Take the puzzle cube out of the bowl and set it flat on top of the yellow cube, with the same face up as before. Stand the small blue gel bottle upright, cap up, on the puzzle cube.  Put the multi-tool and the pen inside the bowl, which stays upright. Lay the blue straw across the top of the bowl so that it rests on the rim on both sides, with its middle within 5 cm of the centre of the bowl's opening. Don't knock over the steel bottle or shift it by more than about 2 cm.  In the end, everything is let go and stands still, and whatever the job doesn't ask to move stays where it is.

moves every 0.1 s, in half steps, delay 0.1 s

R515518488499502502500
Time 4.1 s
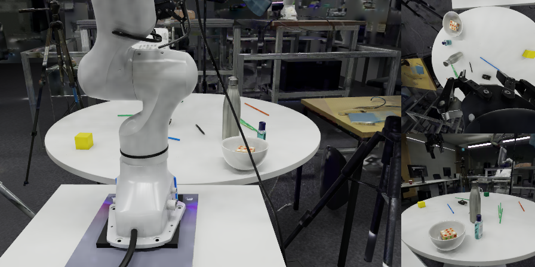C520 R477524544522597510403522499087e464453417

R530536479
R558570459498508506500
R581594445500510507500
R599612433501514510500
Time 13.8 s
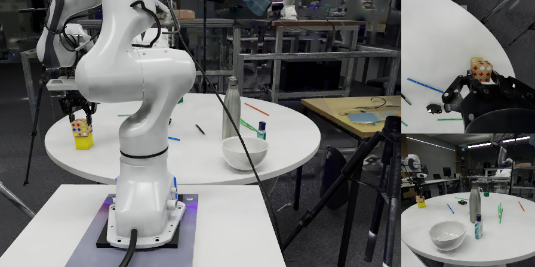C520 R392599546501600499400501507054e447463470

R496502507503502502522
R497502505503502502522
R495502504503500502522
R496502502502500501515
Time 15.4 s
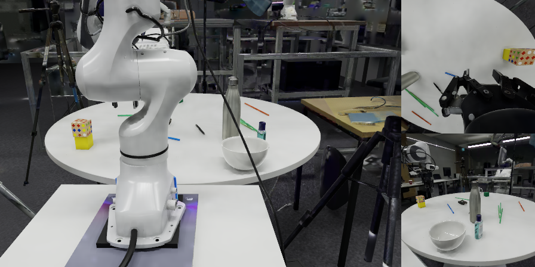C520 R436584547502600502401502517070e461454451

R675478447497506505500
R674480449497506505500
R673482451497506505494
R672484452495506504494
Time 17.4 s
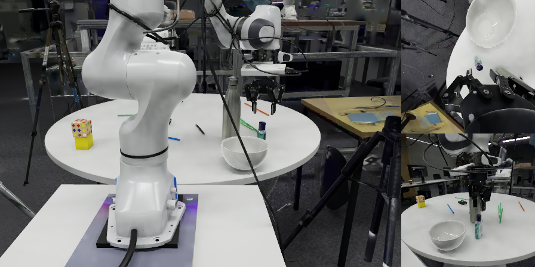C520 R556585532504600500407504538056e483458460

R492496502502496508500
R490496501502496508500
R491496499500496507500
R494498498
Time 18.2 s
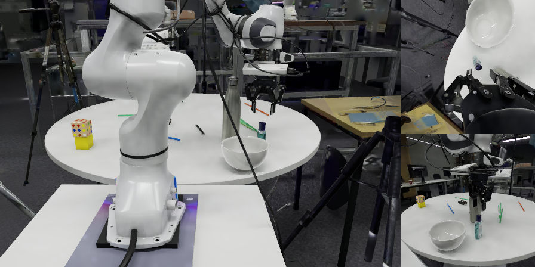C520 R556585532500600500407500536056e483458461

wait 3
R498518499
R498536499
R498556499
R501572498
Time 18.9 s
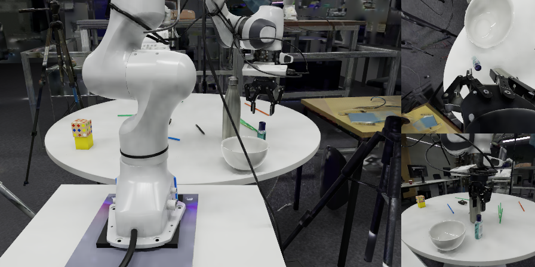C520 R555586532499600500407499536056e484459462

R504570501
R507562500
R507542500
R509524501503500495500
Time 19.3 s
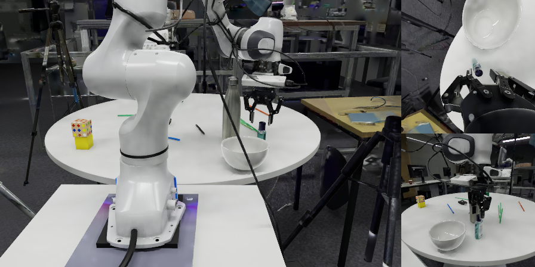C520 R554595532498600498407498536056e485461466

R508512503503500495500
R508506503503500495500
R508506503504500493500
R508506503504500493500
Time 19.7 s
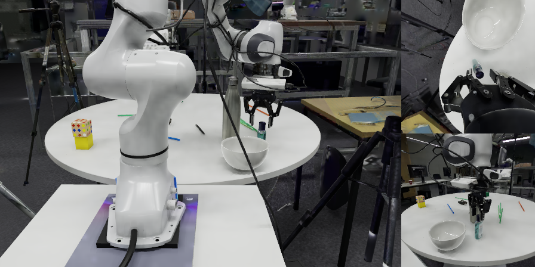C520 R554596532498600498407499536056e486462468

R504506501503500495460
R499508497501500498460
R498506499501500498460
R498502499500500500460
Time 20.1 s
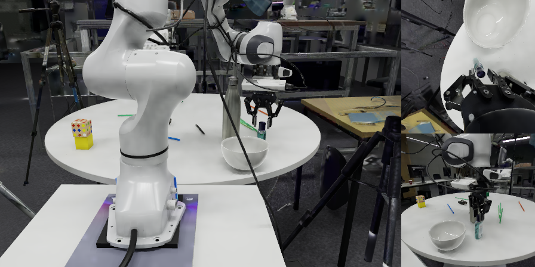C520 R555597532500600500407500536039e486462468

R500500500500500500465
R500498500500500500474
R492478502500500500476
R484456502500500500476
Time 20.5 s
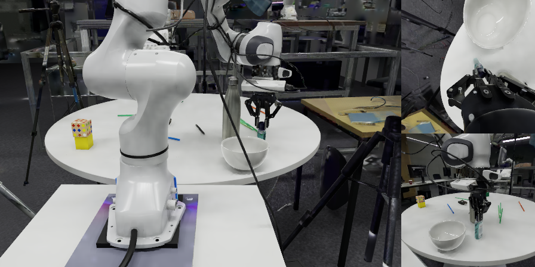C520 R555597532500600500407500536023e486461467

R439440506500500500476
R393428507
R345428504
R319432499
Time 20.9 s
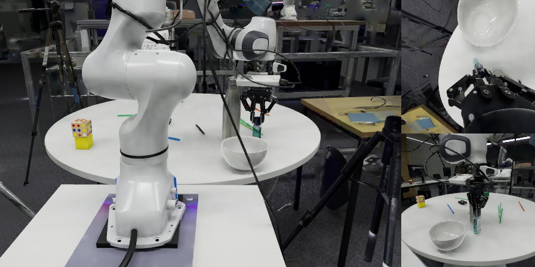C520 R549592535501600501406501535023e483459463

R311436494
R314440489
R319442485
R323444485
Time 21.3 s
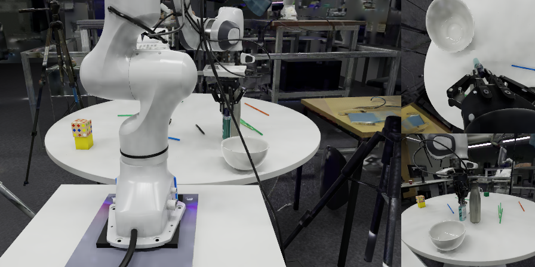C520 R521585539500600502406499534023e475454451

R328446486
R330448487496504499490
R333448489497504498490
R336450488495504497490
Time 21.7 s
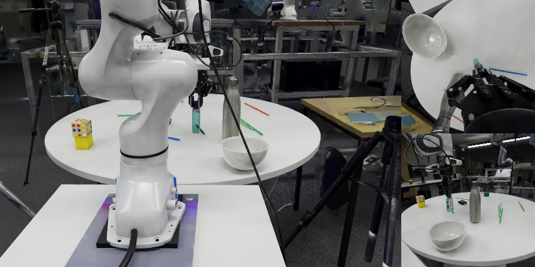C520 R494579541499600502406498534023e470452441

R335450490495506497490
R336452491494506498490
R335454493496506499490
R335454497496506499490
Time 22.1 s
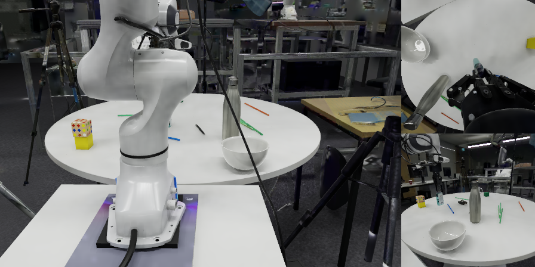C520 R467574542500600502406499534023e466452436

R334452502496506499490
R334452506494506498490
R333454508494508498490
R332460512493508500490
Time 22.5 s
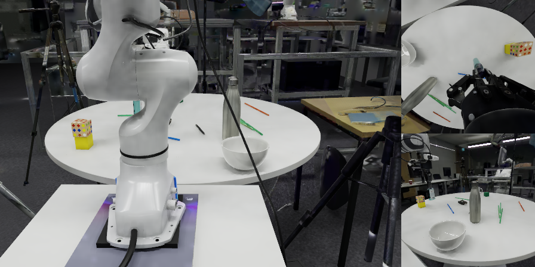C520 R441569542500600504406498533023e463452434

R330468516491508499490
R329474517491506499490
R336484517489506498490
R345490518491506496490
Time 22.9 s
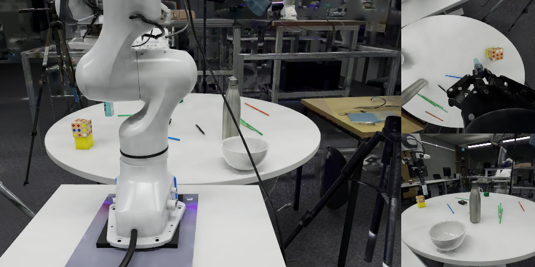C520 R415564543498600504406497533023e460452439

R371502519491506496490
R393510521492506495490
R436520518493506493490
R466526516494506491490
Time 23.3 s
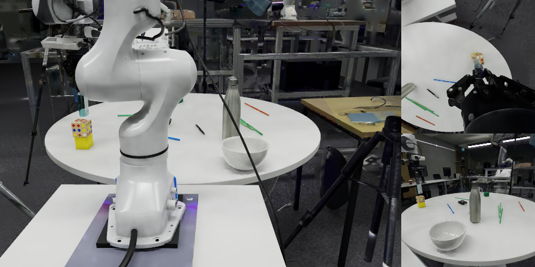C520 R394565544496600502406496534023e456454448

R490518512495506492490
R500506512498506492490
R501496510500506493490
R501490510500504493490
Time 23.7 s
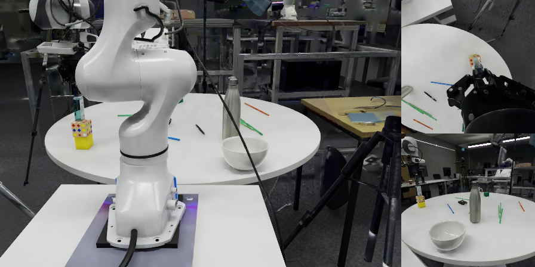C520 R391569545497600500406497534023e454455454

R502490508500504493490
R502492508500504493490
R502494504499504494490
R503496499
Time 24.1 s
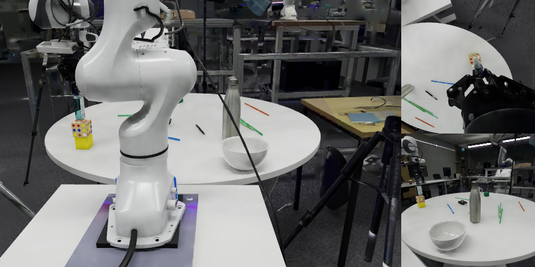C520 R391568546498600501406498535023e454455454

R503498499
R504500501
hold
hold
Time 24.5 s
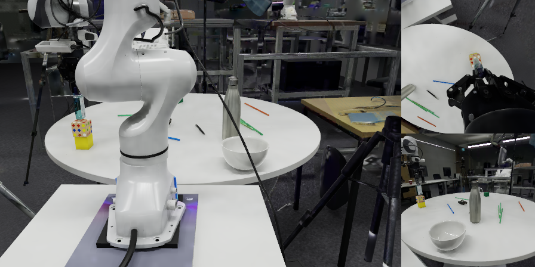C520 R391568546500600500407500536023e453455455

hold
hold
hold
hold
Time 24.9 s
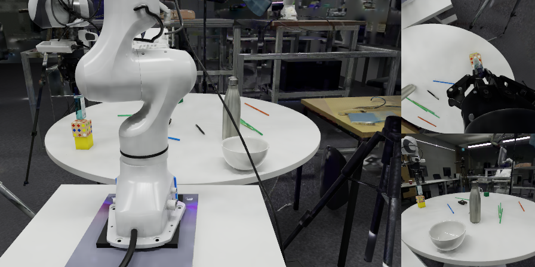C520 R391568546500600500407500537023e453456455

R499510502
R498520503
R498520503
R497516505
R496508507
R496504507
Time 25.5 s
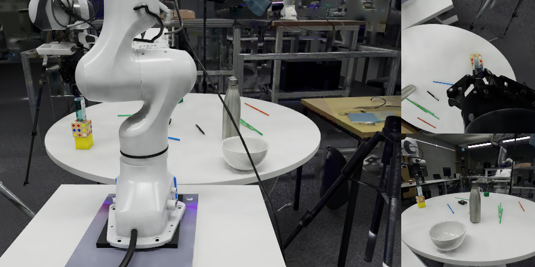C520 R392570546501600498407501536023e453456456

R495500508503500502530
R495500508503500502530
R496500507503500502530
R497502505503500502522
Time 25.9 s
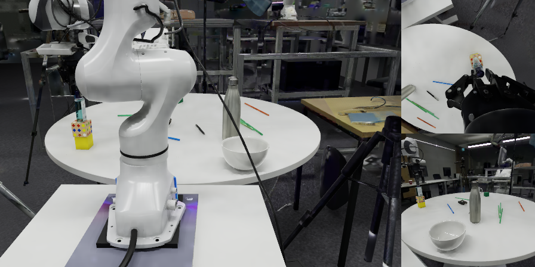C520 R391570546501600499407501536036e453456456

R499480502502500501513
R500454500500500500505
R525440521500508500500
R550432537498516499500
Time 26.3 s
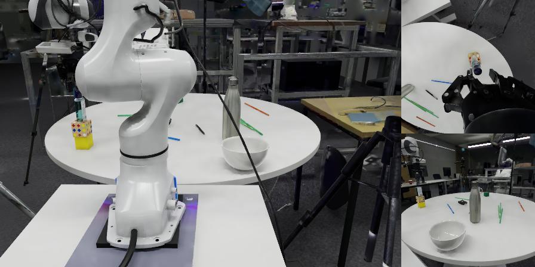C520 R390568548499600501407499536054e453456456

R586460566497532498500
R609490585496544499500
R620526598494556498507
R619552604493562500507
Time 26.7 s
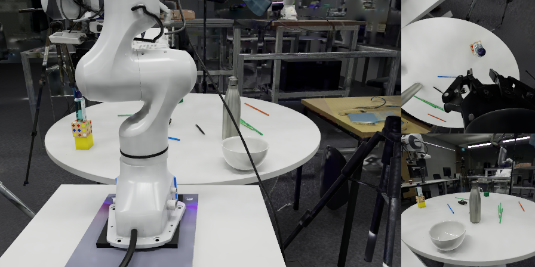C520 R402562559499600503414498551055e455456457

R608568609493568500508
R600576613494572501500
R598578617497574501506
R597580618497576501500
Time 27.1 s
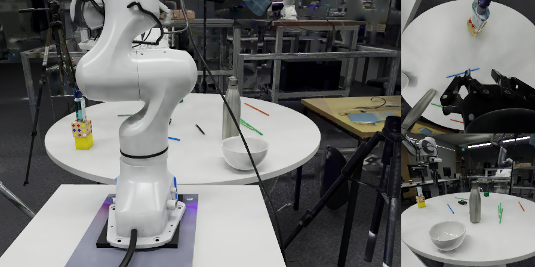C520 R421571575500600501437500578065e457460469

R597580618499576502505
R598580621499576502500
R598580621499572502505
R597580623499568502500
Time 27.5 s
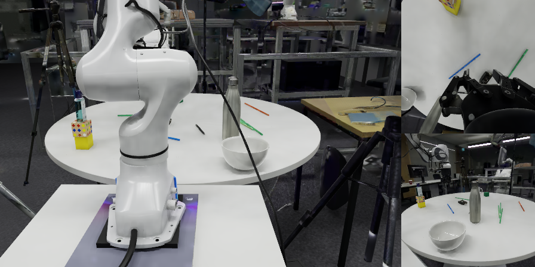C520 R437583591502600500471500596070e458469483

R592580619499560504505
R585580615498554506500
R563574594497540508500
R544568572497526508500
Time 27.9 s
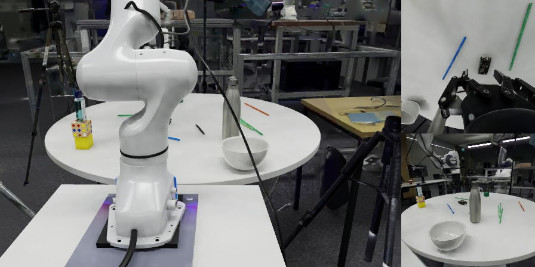C520 R453594607503600501500499600076e460481496

R518544543496516507500
R500522522496510507500
R492502509495506508500
R490494501495504508500
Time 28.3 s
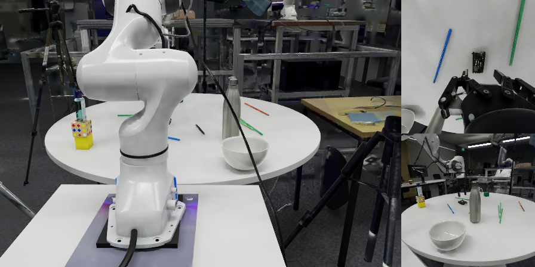C520 R458602615504600502508498600076e461490503

R490492493495504508500
R491496492495504508500
R494498491496502507500
R497500493
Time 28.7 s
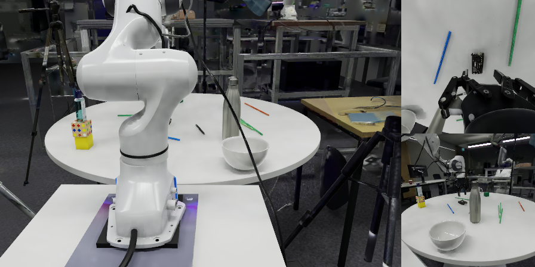C520 R457601615502600501509499600076e461491503

R501500496
hold
hold
hold
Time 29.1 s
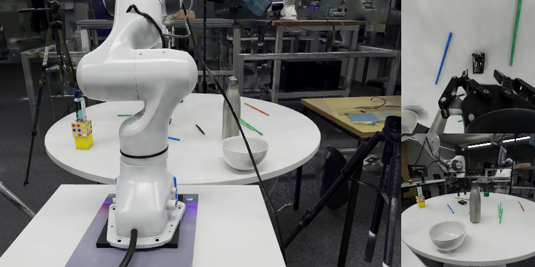C520 R457601615500600500510500599076e461491503

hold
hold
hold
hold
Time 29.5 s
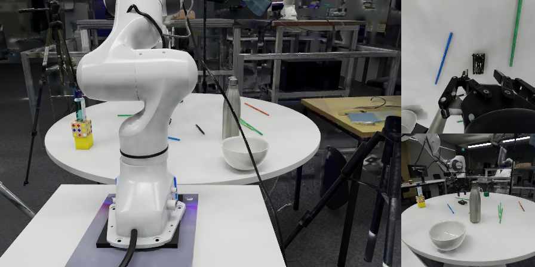C520 R457601615500600500509500600076e462491503

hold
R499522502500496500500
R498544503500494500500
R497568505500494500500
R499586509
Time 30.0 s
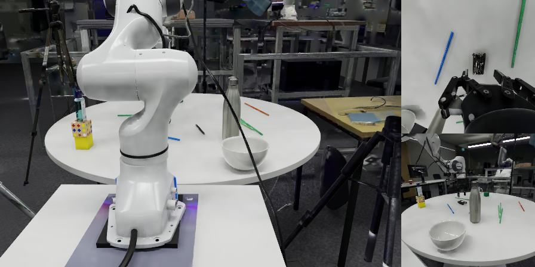C520 R457604614500600499507501600076e462492504

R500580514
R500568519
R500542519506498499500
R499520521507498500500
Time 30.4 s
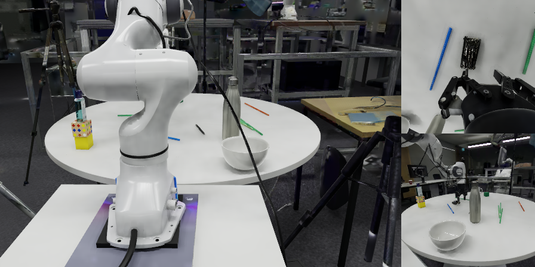C520 R457615613500600497506503600076e462497506

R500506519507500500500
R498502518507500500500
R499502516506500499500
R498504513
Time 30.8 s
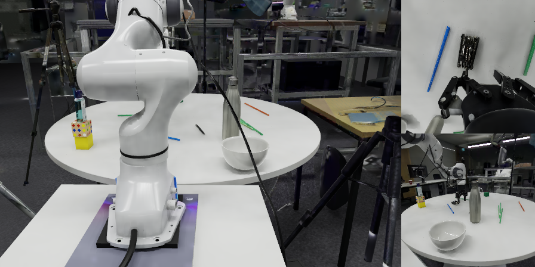C520 R457616614500600498506502600076e462498507

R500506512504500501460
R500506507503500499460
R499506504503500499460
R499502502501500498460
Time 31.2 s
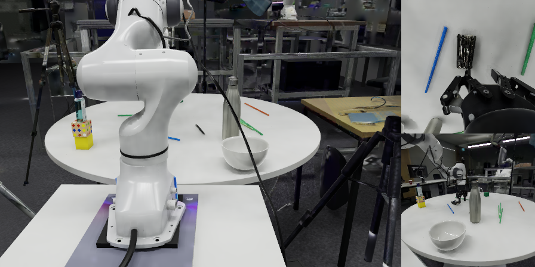C520 R457616615500600500506500600059e462498507

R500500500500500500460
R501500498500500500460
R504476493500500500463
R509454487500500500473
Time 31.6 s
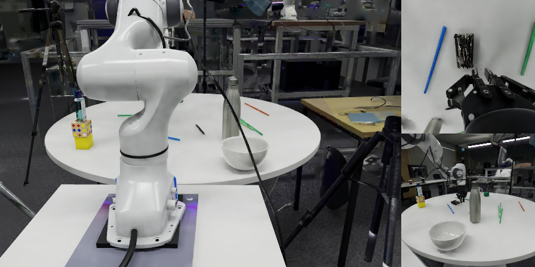C520 R457617615500600500506500600023e462498507

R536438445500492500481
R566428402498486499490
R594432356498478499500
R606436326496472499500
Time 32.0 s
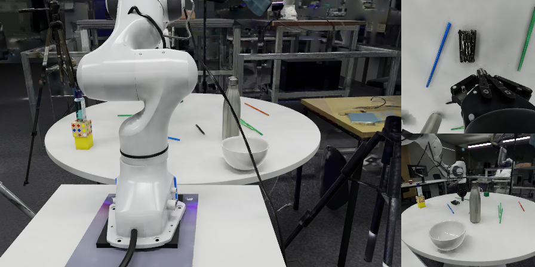C520 R461611612500600501502499600000e463492504

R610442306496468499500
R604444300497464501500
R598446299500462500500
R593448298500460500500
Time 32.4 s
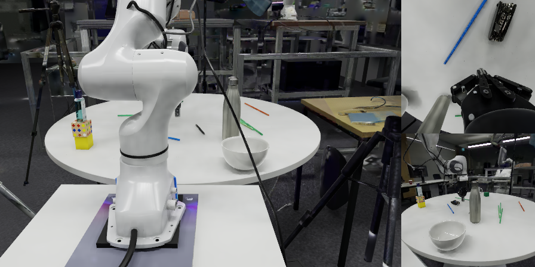C520 R479604592500600500486500599000e470476492

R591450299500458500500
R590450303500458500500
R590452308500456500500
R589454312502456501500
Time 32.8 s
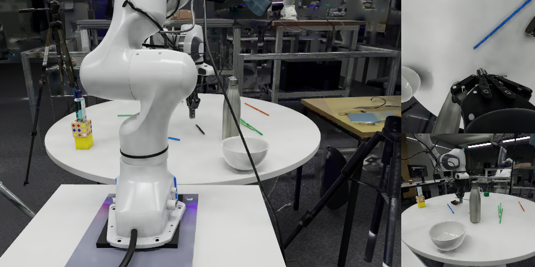C520 R495599568500600499466501594000e474464476

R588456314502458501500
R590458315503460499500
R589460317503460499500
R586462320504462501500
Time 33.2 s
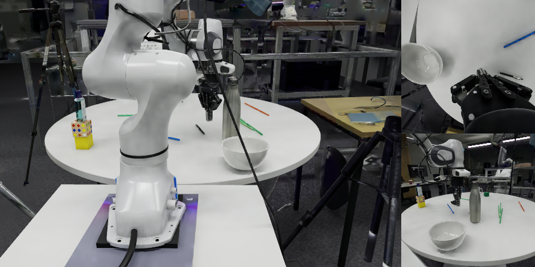C520 R511594545500600498446501584000e476457460

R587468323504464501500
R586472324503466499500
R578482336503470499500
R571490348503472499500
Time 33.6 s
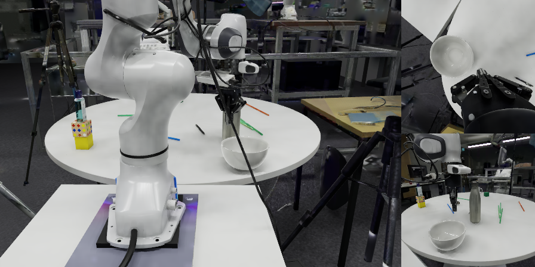C520 R527591521500600499432500574000e475453446

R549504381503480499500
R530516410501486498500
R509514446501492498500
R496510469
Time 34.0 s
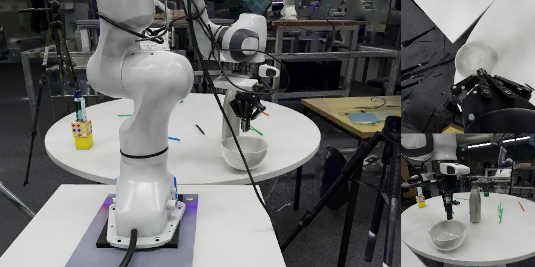C520 R537591505499600500426499568000e475452438

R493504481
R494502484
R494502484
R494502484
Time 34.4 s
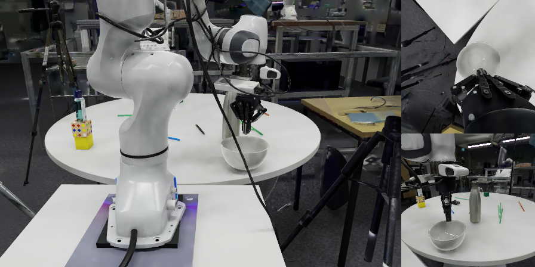C520 R537592504499600500425500567000e475452438

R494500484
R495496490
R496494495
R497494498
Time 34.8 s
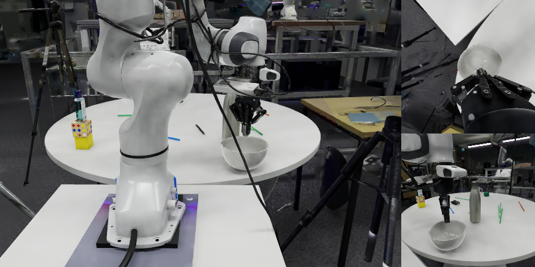C520 R537593502500600500425500566000e475452437

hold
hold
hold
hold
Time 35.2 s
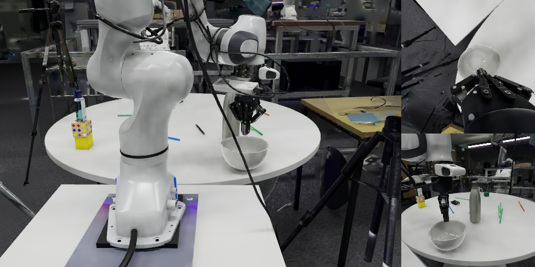C520 R536592501500600501425500566000e474452436

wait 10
R484502521500504500500
R468502539500506500500
R436500576500514500514
R412500602500522500508
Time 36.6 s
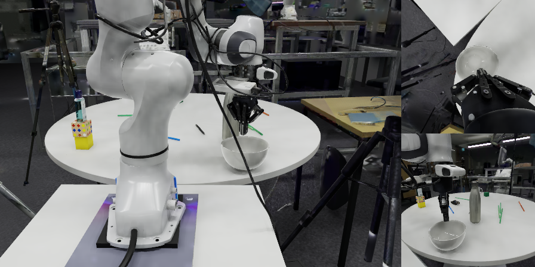C520 R534592504500600500425500566001e474452437

R394502626500530500512
R385502635500534500505
R386504638502538501513
R386506638501540503510
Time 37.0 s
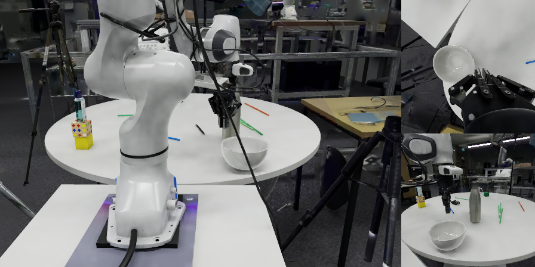C520 R518592520501600500433501574014e472452441

R387508637501544503515
R386510638501546503509
R386512638499546504516
R383512639499548504508
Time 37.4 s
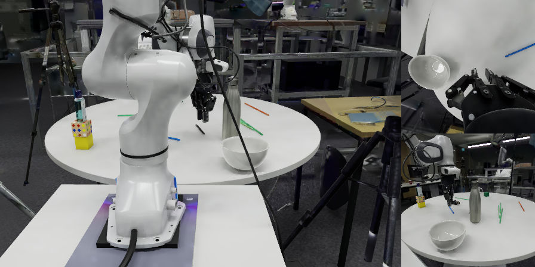C520 R501592539502600501449500586031e471454451

R383512639497548505515
R383512636497548505507
R383512636495546504514
R384512634493544503508
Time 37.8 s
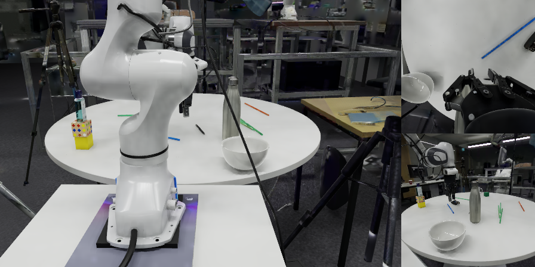C520 R483593559501600503469498595048e470458463

R384514634493544503514
R383516636493542503508
R383518636493540503513
R383520636494538501507
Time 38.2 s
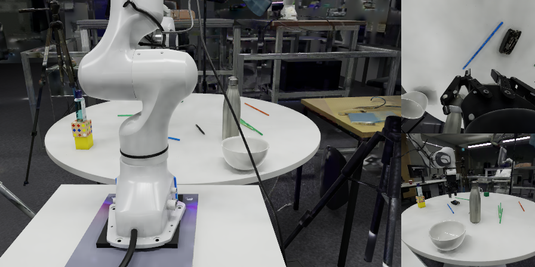C520 R466593578500600503488497599064e467464477

R388526632494534501511
R393532628493532500505
R417540606493524500500
R440548585493516500500
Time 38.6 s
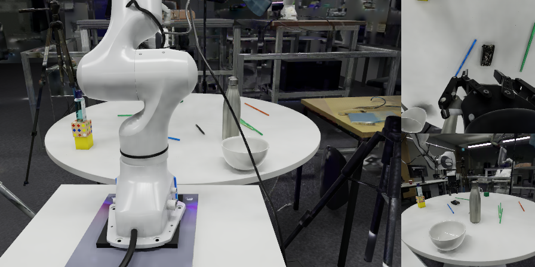C520 R449596596500600502503498600076e462474489

R467538555494512501500
R486522532496508499500
R496508517496506499500
R498496506496506499500
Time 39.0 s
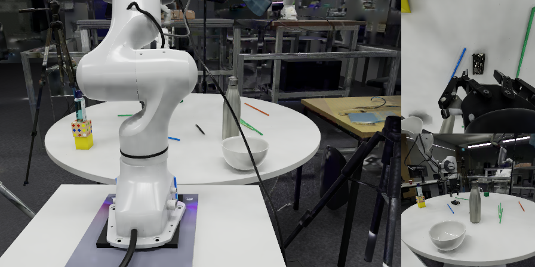C520 R443602604500600502507498600075e459482497

R497494501494506501500
R495494497494506501500
R494498498
R494500498
